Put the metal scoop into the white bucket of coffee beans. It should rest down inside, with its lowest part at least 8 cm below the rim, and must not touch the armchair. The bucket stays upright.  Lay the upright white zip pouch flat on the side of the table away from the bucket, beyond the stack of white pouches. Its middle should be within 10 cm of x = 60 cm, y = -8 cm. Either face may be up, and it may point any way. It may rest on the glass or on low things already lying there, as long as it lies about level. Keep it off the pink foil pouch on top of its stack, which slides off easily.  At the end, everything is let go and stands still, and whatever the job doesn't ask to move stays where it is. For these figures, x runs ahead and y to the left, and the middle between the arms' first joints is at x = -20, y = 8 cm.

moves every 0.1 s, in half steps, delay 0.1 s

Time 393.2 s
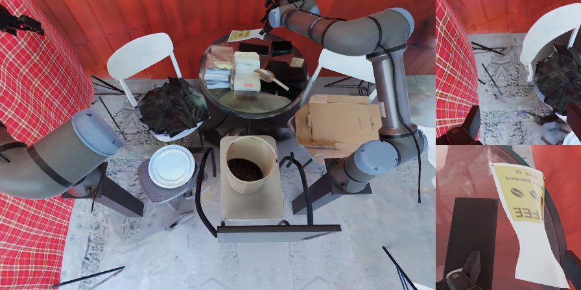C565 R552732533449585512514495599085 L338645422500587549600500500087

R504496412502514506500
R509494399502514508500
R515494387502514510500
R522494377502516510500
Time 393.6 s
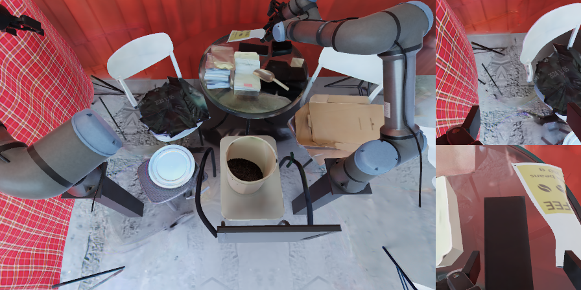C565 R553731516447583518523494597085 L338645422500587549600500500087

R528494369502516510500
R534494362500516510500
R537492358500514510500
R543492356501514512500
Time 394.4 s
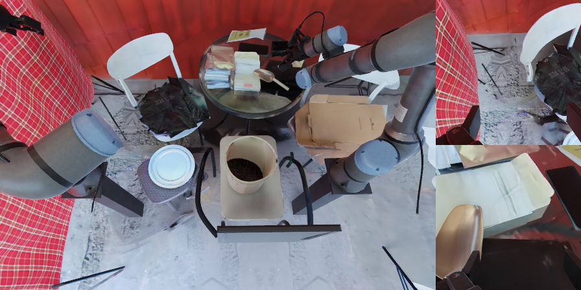C565 R568727467440574531542497591085 L338645422500587549600500500087

R547494388500510508500
R542496404500508508500
R534498420500506506500
R525498441498504506500
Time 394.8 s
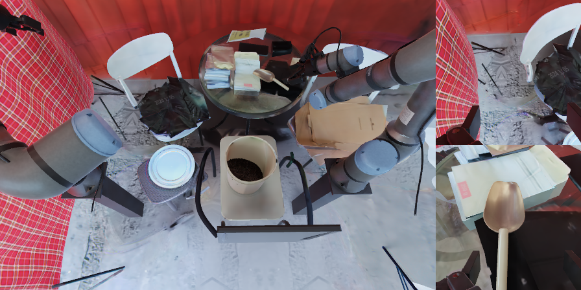C565 R576726447438571534547499588085 L338645422500587549600500500087

R514498463
R507500484
R502502496
R500504498
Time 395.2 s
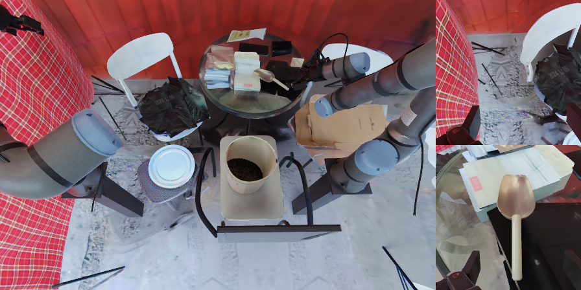C565 R579725441437569535549500587085 L338645422500587549600500500087

R500504498
R500504498
hold
hold
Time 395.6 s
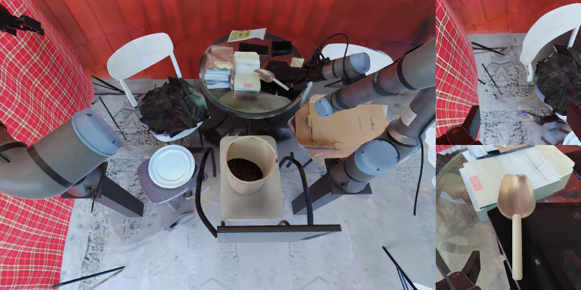C565 R579726441437569535549500587085 L338645422500587549600500500087

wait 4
R492508504500500500460
R486516507500502500460
R480522511500502500460
R480518511500502500473
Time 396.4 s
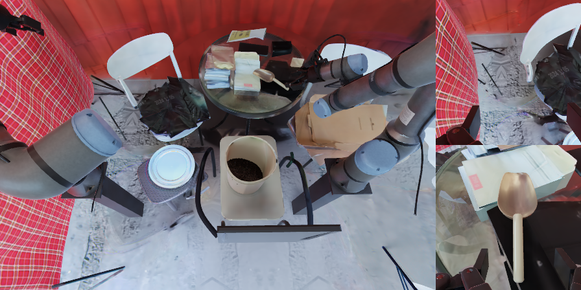C565 R577728442437570535549500587054 L338645422500587549600500500087

R482516511500500500488
R484514509
R488512507
R488510507
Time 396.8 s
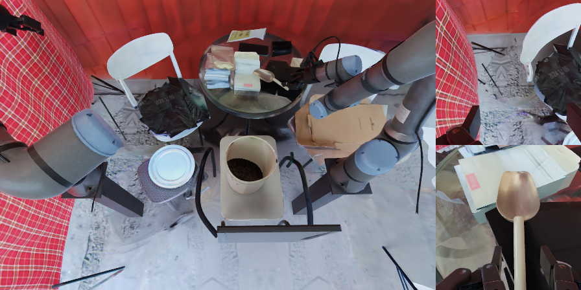C565 R574731443438570535549501587042 L338645422500587549600500500087

R488510507
R488510509
R490510506
R492508506
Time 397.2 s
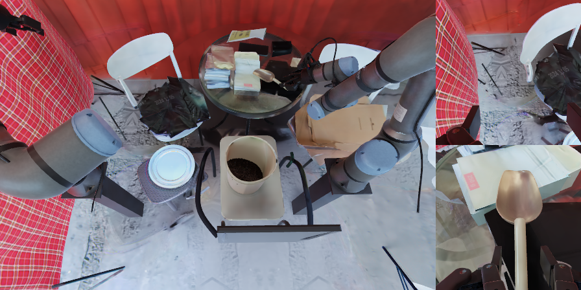C565 R572733444438570535549501587042 L338645422500587549600500500087

R492506504
R492504506
R492504504
R492504504
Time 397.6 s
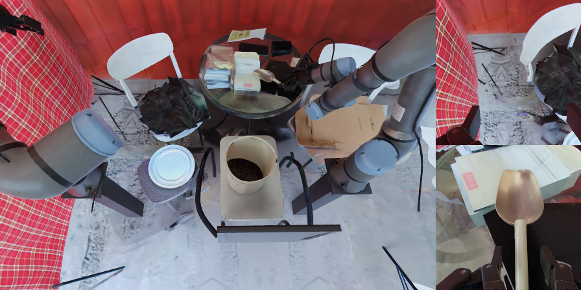C565 R571734445438570535549501587042 L338645422500587549600500500087

R494504504
R494504504
R496504504
R496502504
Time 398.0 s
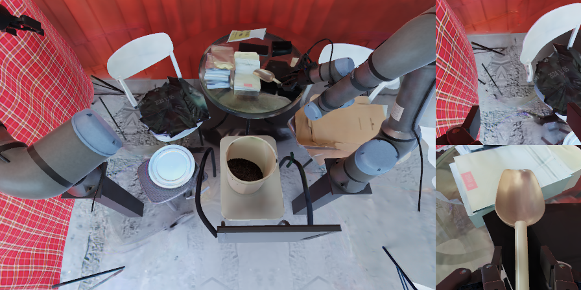C565 R570735445438570535549501587042 L338645422500587549600500500087

R496502504
R494502504
R494504502
R494502504
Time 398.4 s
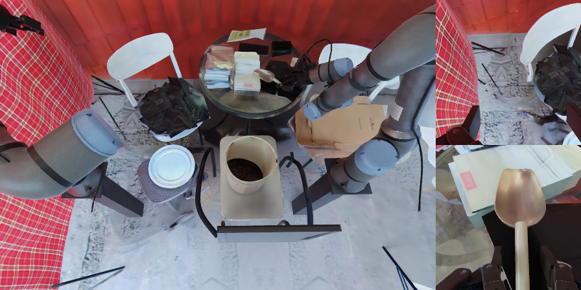C565 R570736445438570535549501587042 L338645422500587549600500500087

R496502504
R496502504
R496504502
R496502502
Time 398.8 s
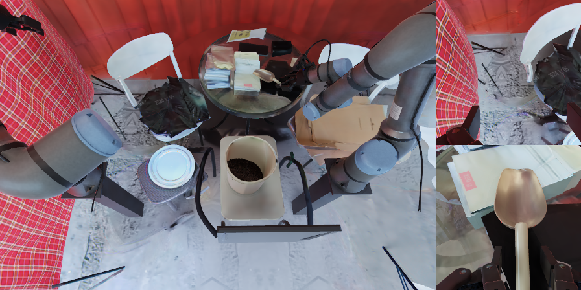C565 R569737446438570535549501587042 L338645422500587549600500500087

R496500502
hold
hold
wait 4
R500500502502502500460
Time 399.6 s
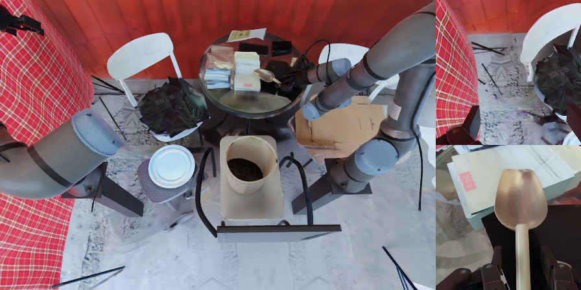C565 R569737446437570535549500587042 L338645422500587549600500500087

R500500502502502500460
R500500500500502500460
R502500498498500500473
R502500498500500500486
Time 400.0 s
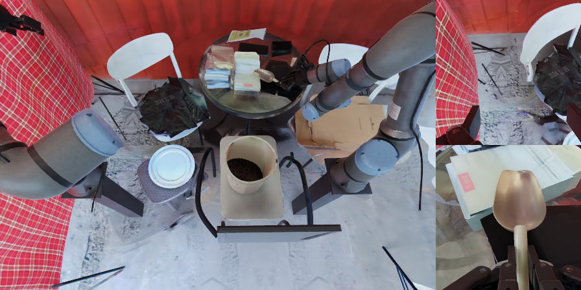C565 R568737446438570536550500587014 L338645422500587549600500500087

R500498502502500500486
R500486502502500500486
R500478500
R500466500
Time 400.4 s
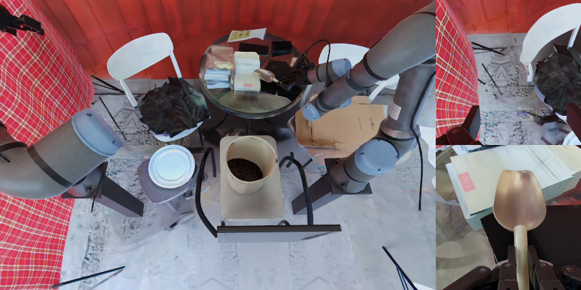C565 R569735446438570536550500587014 L338645422500587549600500500087

R500466500
R498464500
R498464502
R498464502
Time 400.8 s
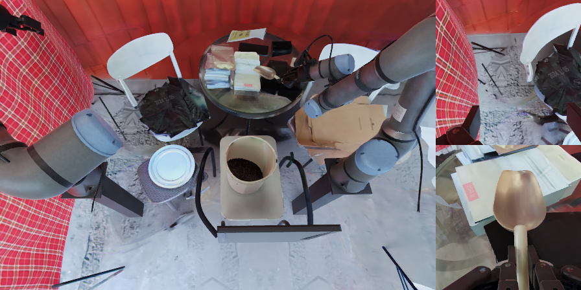C565 R569729446438570536550500587014 L338645422500587549600500500087

R500464502
R500466500
R500464500
R500466500
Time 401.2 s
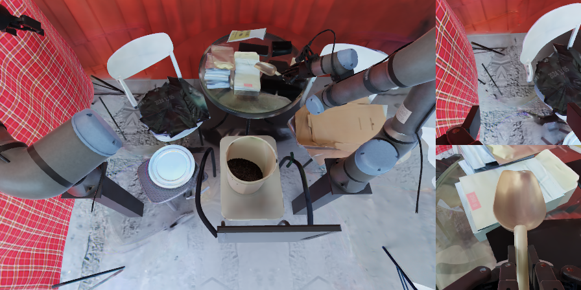C565 R569724446438570536550500587014 L338645422500587549600500500087

R500464502
R498476502
R498474502
R500474500
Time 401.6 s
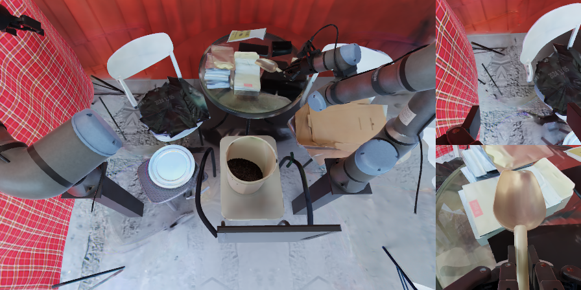C565 R569719446438570536550500587014 L338645422500587549600500500087

R500464500
R500466500
R498464502
R500464502
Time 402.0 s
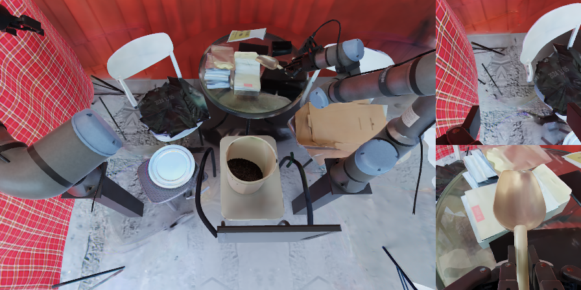C565 R569714446438570536550500587014 L338645422500587549600500500087

R500474500
R500488500
hold
hold
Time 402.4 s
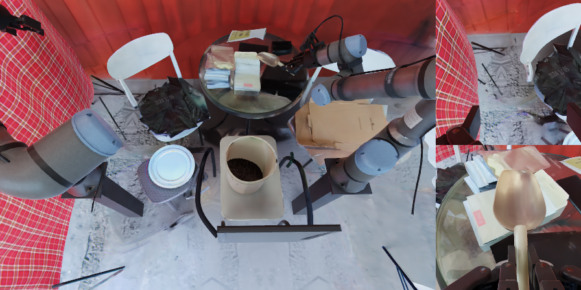C565 R569710446438569536550500587014 L338645422500587549600500500087

hold
R498498500
R494500496496502500490
R488502491492504500490
R481504485488506501490
R477504479484506503490
R471504473482508503490
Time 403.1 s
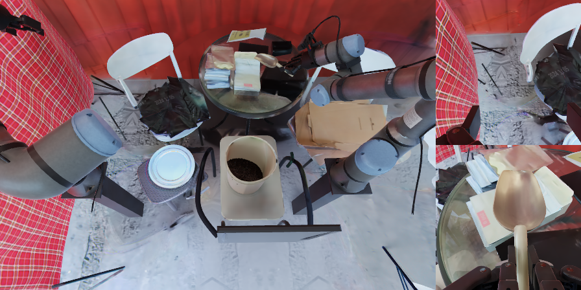C565 R566710444438571534552504585014 L338645422500587549600500500087

R466506468478510503490
R462508462476514501490
R460510458472516501490
R456508452470516501490
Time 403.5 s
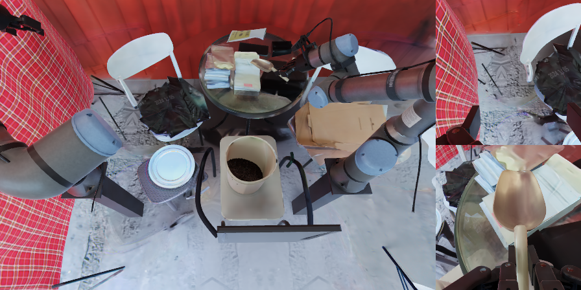C565 R560712438440575528558517580014 L338645422500587549600500500087

R455510448468518500490
R455510442468520498490
R455510438466522496490
R457510432466524496490
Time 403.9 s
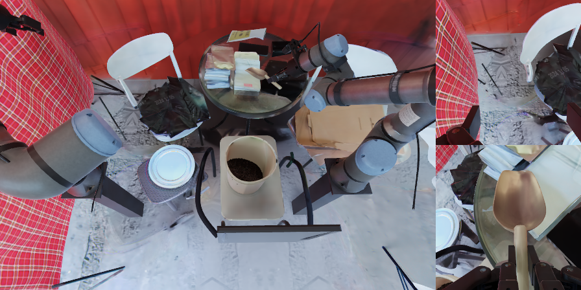C565 R552714428443580519567532567014 L338645422500587549600500500087

R459510428466526494490
R460510424466526492490
R464510422465528490490
R466508420467530490490
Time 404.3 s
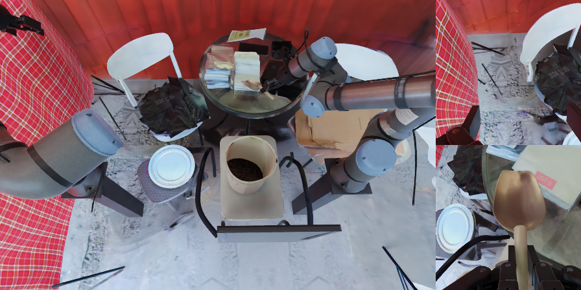C565 R545716415449586510578541547014 L338645422500587549600500500087

R470508417469532487490
R474508417471532485490
R478506417473532483490
R482506415475532483490
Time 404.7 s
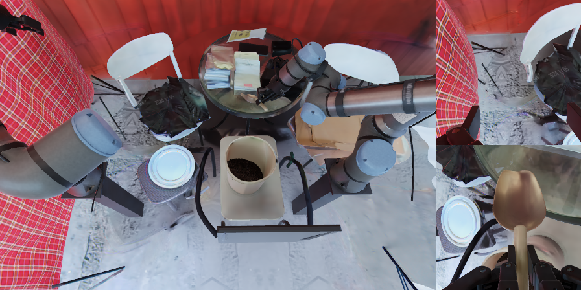C565 R539718400458591502589541522014 L338645422500587549600500500087

R486504417477534481490
R492504418479534481490
R496502420483534481490
R500502422485534481490
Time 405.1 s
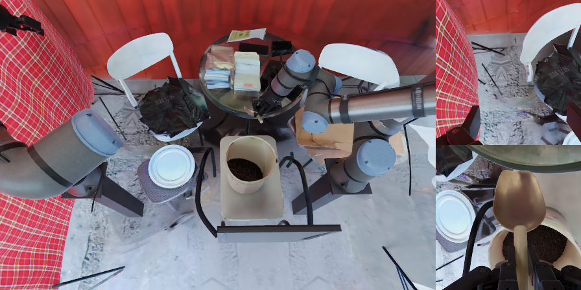C565 R537719385469595496595531497014 L338645422500587549600500500087

R502500426487534481490
R507500430489534480490
R511500431493532482490
R513500437495532482490
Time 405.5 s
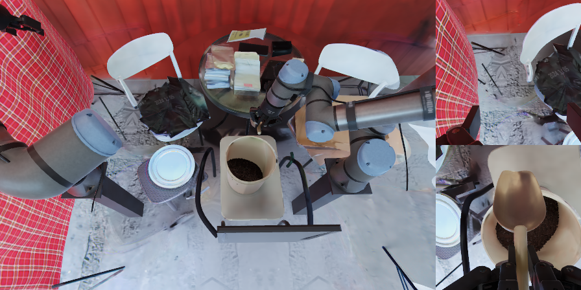C565 R538719372480598494595518474014 L338645422500587549600500500087

R513498441497530484490
R516498447497528484490
R516496449499526486490
R518496457501526488490
